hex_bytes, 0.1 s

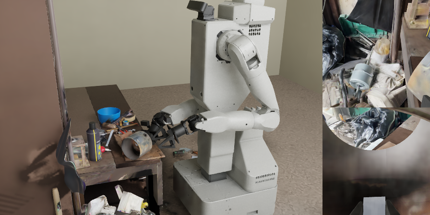R -98 844 1706, -45 41 -79, -84 12 54, 20. L -19 745 1553, -88 35 -31, -34 -1 94, 90. Camera 882, 0 34 94, 100 0 0

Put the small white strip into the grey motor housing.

819800821800800800D53800800800800800800016
